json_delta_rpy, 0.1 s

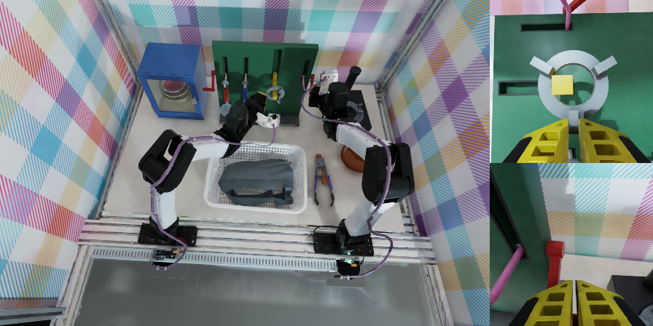R 524 -205 218, 95 13 -28, 14 -99 0, 2. L 454 -8 229, 88 -48 -2, -1 2 -100, 8. Camera -182 30 944, 46 2 -89, 5 -100 0

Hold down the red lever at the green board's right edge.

{"left": {"position": {"x": 3.3, "y": 0.3, "z": -1.6}, "grip": 0.00}}
